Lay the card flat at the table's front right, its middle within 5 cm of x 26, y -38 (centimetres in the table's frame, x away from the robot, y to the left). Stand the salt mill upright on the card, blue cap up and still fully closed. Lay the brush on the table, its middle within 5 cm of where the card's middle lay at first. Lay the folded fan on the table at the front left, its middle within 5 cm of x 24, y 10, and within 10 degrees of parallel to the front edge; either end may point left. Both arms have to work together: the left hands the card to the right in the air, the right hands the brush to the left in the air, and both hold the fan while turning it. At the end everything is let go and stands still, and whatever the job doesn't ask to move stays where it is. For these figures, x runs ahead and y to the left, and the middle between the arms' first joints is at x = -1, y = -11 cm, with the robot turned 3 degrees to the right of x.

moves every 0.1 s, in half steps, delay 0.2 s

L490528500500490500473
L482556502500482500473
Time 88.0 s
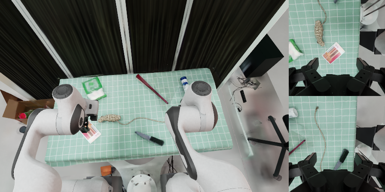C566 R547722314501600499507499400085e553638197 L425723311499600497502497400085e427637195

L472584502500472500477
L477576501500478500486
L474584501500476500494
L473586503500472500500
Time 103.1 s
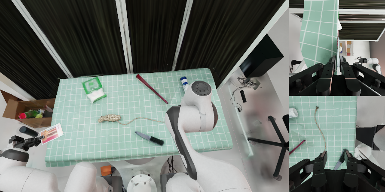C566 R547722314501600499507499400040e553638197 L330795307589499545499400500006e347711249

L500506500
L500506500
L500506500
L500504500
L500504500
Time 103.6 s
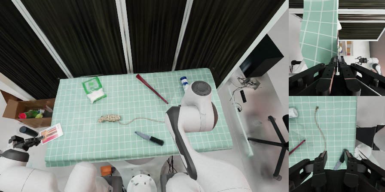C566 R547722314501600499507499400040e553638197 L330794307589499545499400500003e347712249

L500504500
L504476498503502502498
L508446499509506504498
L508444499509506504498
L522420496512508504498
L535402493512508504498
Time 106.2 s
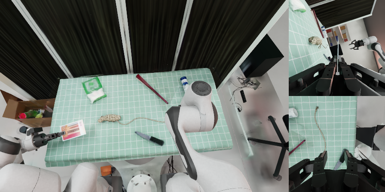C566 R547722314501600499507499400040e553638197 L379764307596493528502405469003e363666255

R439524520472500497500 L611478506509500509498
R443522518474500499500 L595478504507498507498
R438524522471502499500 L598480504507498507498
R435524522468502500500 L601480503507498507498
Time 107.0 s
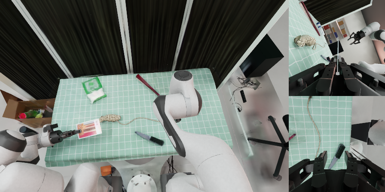C566 R535728318503598481508481402040e551631216 L403762309597493522502408460003e371658258

R428522522464504499500 L609482499509498509498
R439518520471504499500 L593484497506498509498
R435520522470502498500 L597486495506500509498
R435520522468502500500 L598486496506500509498
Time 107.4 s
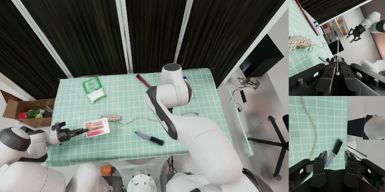C566 R527731321504595468508468406040e549630231 L415761311598493520503410456003e375655260

R427520524465504497500 L607486498509500509498
R439516520471504499500 L591488493506498509498
R437520523470504498500 L593490493506500509498
R435520522468504497500 L595490491507500510498
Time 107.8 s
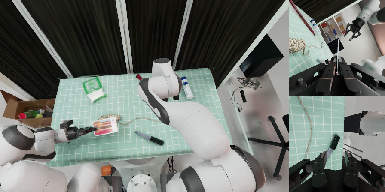C566 R519735324505590456508456410040e546631245 L427760312598493517502412452003e380653262

R427522524465504497500 L603490493507500510498
R438518522472502497500 L589492490505500511498
R437520523470502498500 L591492489505500511498
R435520522470502498500 L593494487507500510498
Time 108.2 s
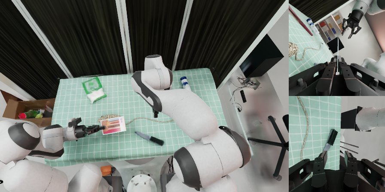C566 R511738326506583445508445417040e543634259 L439759314599493515502415448003e384651265

R429520523467504498500 L601494489509500511498
R440516521472504497500 L585496484505500511498
R447518516475504497500 L588496484505500511498
R451520510475502497500 L589496485506500512498
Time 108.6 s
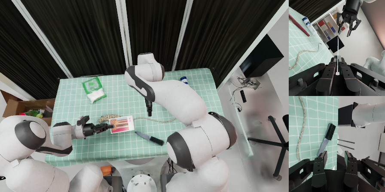C566 R503741329506576435508435424040e540640271 L452758315599493513502417444003e389649267

R453520503477502498500 L596498485509500511498
R462514502482502497500 L579500483506500512498
R469516495485504497500 L580500481506502512498
R477512488490504497500 L573502481505500511498
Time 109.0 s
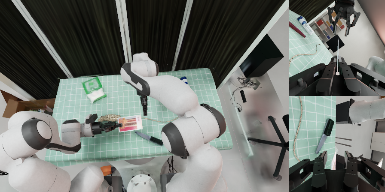C566 R497745330507569428508428431040e537646280 L464757317599494511502420440003e393648270

R483510483490504497500 L570502481505500511498
R486508482491502499500 L564504479505500511498
R486508482491502499500 L554506480503500512498
R489504485494504498500 L537506480502498511498
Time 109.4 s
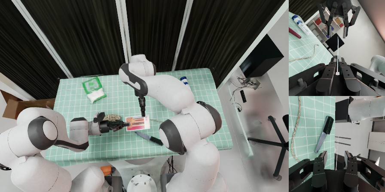C566 R495748329507567426507425434040e536649284 L475757317599494509501422437003e398648272

R491508479494504498500 L521508478500498510498
R493510475496504499500 L507508476499496509498
R494512474 L502508477497496510498
R493514473 L502508477497496510498
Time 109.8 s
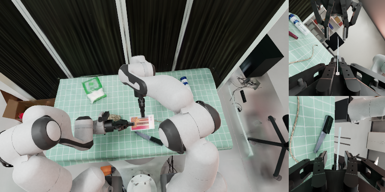C566 R494749328508565425507424435040e535649284 L481756318600495507501424435003e400648273

R494514474 L502508477497496510498
R493516475 L502506477499498509498
R492514477 L503502482500500507498
R492510480 L501500491
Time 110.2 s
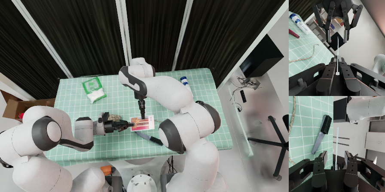C566 R494751326508564423507423437040e535649284 L481757316600497509503423436003e401647273

R492504484
R492502487
R493500490
R493500490
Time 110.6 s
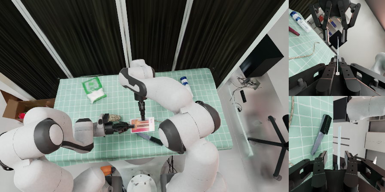C566 R494752324508563423507423437040e535649284 L481757314600500509506424436003e404644270

R494500488
R495498489
R499498492
R499498494
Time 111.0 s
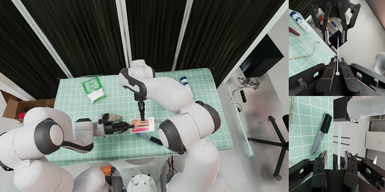C566 R494753324507564423507423437040e535649284 L481757314600500509506424435003e404644270

hold
hold
hold
hold
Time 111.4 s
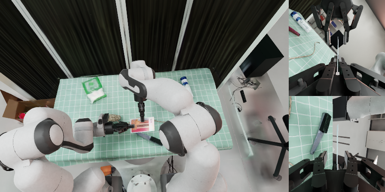C566 R494752323507564424506424436040e535648282 L481757314600500509506424436003e404644270

hold
hold
hold
hold
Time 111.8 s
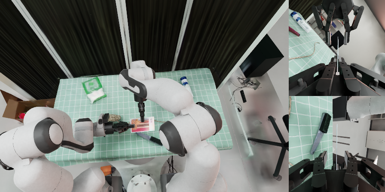C566 R494752323507565424506424436040e536648282 L481757315600500509505423436003e403645271

hold
hold
R500500503498500499460
R500500503498500499460
R500500503498500499464
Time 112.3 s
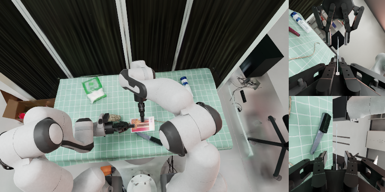C566 R494752323507565424506424436038e536648282 L481757315600499509505423436003e403645271

R500500503498500499473
R500500503498500499483
R500500503498500499492
hold
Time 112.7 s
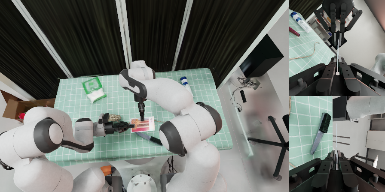C566 R494752323507565424505424436005e535648282 L481757315600499509505423436003e403645271

hold
hold
hold
hold
hold
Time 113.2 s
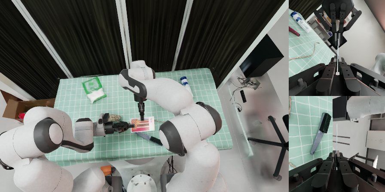C566 R493752323507564424505423436002e535648283 L481757315600499509505423436003e403645271

hold
hold
hold
hold
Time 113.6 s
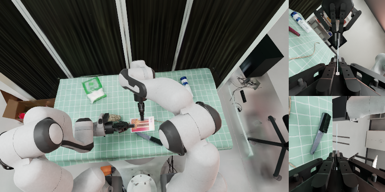C566 R493752323507564423505423436003e535648283 L481757315600500509505423436003e403645271

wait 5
L501500496500500500528
L500500497500500500528
L500498497500498500525
L500498503501498498516
R499502494 L499498504501496498508
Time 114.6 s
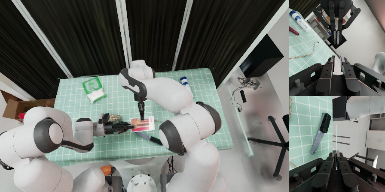C566 R494752323506564424505423436003e535648283 L481758314600500508505423436018e403645271

R499502494 L498498506
R499502494 L499498504
R499502494 L499498504
R501502496 L499498504
R501502496 L499498504
L499498504
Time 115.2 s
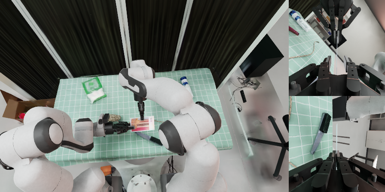C566 R493752323507564423505423436003e535648283 L481758314600500508505423436030e403645271

hold
R531506498 L490494500
R561508497 L484492498
R581510496 L477490498
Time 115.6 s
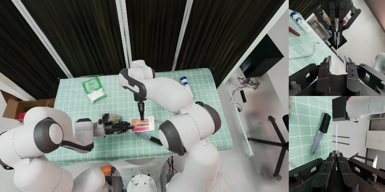C566 R494752323507564423505423436003e535648283 L481757315600499509505424436030e403645271

R595516491 L473488496
R600518488504498505498 L471488492
R593520483505498506498 L471488489
R590526478508498506498 L471488489496506502500
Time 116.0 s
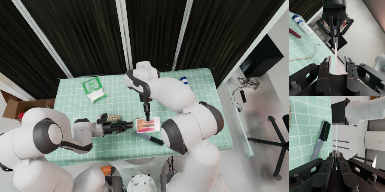C566 R504755322508562422503421438003e538648283 L479756316599498511506424435030e403644270

R587530474508498506498 L471488489496506502500
R585534470508498506498 L471488489496506502500
R586536468508498506498 L471486489496506502500
R588536470510498507498 L471486489494506501500
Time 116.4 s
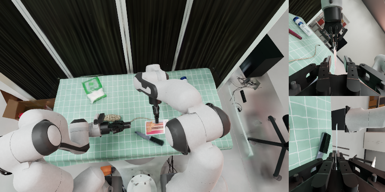C566 R517759320508561421503421439003e541646282 L475755315599498512506425435030e403643268

R587536471510496507498 L472488487494506501500
R587534471510496507498 L471488489494506501500
R587534471508498506498 L469488488493506503500
R583534473509498504498 L471488489493506503500
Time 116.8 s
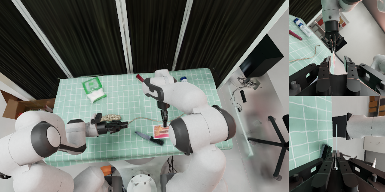C566 R529765315508561421503421439003e544645280 L471753315599498512506425434030e403642266

R579536475509498504498 L469488488493506503500
R572536478508498506498 L471488489494506501500
R562532483508496506498 L472488487494506501500
R541522490508496506498 L481492489494506501500
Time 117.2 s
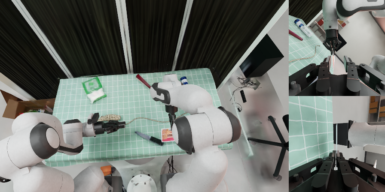C566 R541771311508561421503421439003e547644280 L467751315599498512506425434030e403641264

R529524494508496506498 L478492489493506503500
R521526498509496504498 L478492489493506503500
R520528500509498504498 L475492490493506503500
R520528500507498505498 L477494491493506503500
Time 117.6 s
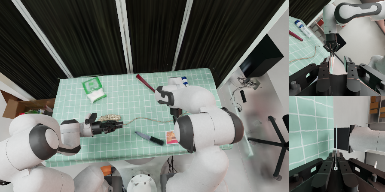C566 R547774308507561421504421439003e549644280 L464750314599498512506425434030e403640262

R518528503507498505498 L480494490493506503500
R514528505507498505498 L481494492494506501500
R510530507507498505498 L481492492494506501500
R510530507507498505498 L479492492494506501500
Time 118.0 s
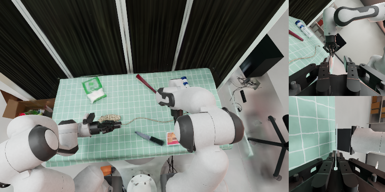C566 R549777307508562422503422438003e549645281 L462749314599498512506425434030e404639261

R510530507507496505498 L479494492493506503500
R510524507504496505498 L483496493493506503500
R510518507504498505498 L487498493493506503500
R509514509505498503498 L492498494493506503500
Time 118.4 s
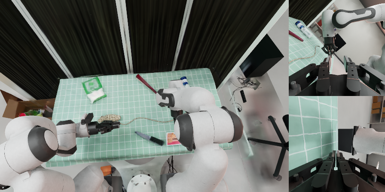C566 R549779307508562422504422438003e549646282 L460748314599498512506425434030e404639260

R507512510507498505498 L493500495494508501500
R509510511507498505498 L495500497496506502500
R507510510507498505498 L494500501
R507508507505498503498 L496500502
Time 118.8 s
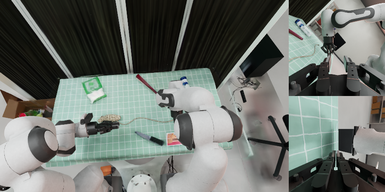C566 R549780307508562422504422438003e549646283 L459747313599499510506424436030e404639259

R505506503
R503504500
hold
hold
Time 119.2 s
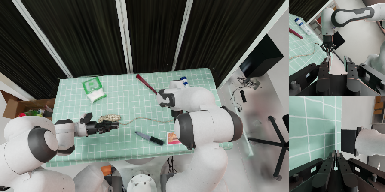C566 R550781309507564424506423436003e550646283 L458747313600500509505423436030e404638259

hold
R500496500500500500528
R498494499500500500528
R498504506500500500525
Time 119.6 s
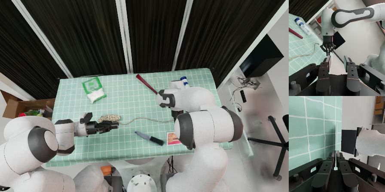C566 R550782308507564424506423436004e550646283 L458747313600500509505423436030e404638259

R499516512500500500516
R498526516500500500507
R497534518
R498534523
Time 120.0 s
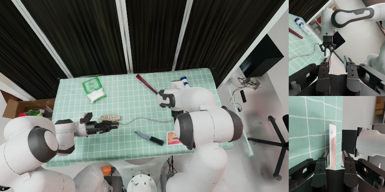C566 R550782309507565424506424436030e550647283 L458747313600500509505423436030e404638259

R497532528
R496522537
R496512544
R495498545
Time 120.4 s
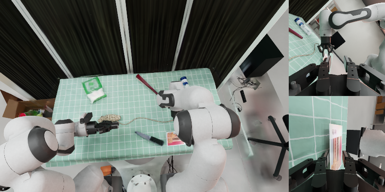C566 R550787310507565424506424435030e550649286 L458747313600500509505423436030e404638259

R496486544
R496458537
R495434531494500498500
R494414525494500498500
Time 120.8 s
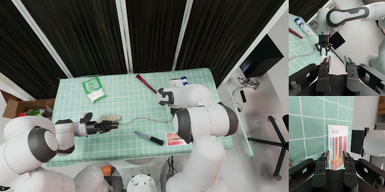C566 R550787316507566425506425434030e550651288 L458747313600500509505423436030e404638259

R494400523
R492418514
R493440507
R493464500
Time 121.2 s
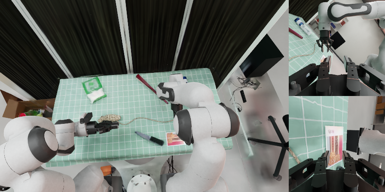C566 R550779320507565425506424435030e550649287 L458747313600500509505423436030e404638259

R492478494
R492482494494500501500
R492482494494500501500
R492484497
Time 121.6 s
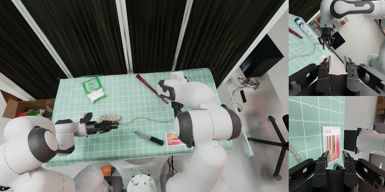C566 R550775321507566425506425434030e550648284 L458747313600500509505423436030e404638259

R493488500
R493492503
R496494502
hold
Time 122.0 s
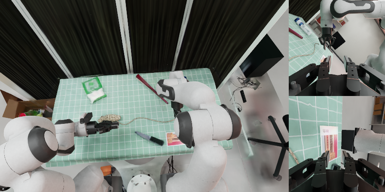C566 R549773320508564424506423436030e549648284 L458747313600500509505423436030e404639259

hold
hold
hold
hold
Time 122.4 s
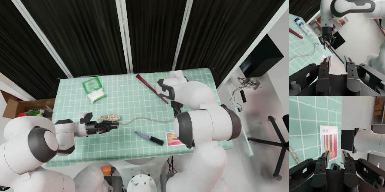C566 R549773320508564424506423436030e549647284 L458747313600499509505423436030e404639259

hold
hold
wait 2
R483494486513508495537
R465488473527514490537
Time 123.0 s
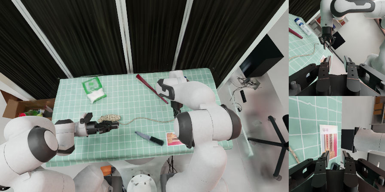C566 R549773320507564424506423436030e549647283 L459747313600499509505423436030e404639259

R450480460540520485533
R440474450548522480524
R436472442552522478515
R438474439553524477506
